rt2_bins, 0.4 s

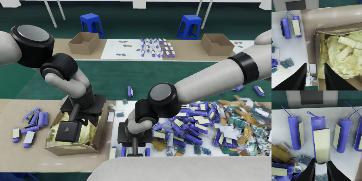R 257 59 60, 0 0 -100, -1 100 0, 17. L 280 192 163, -9 1 -100, 8 100 0, 27. Base. Camera 64 59 526, 70 -1 -72, -1 -100 0

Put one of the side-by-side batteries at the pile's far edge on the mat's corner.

0 140 127 112 128 131 117 221 128 128 128 128 128 128 177 128 128 128
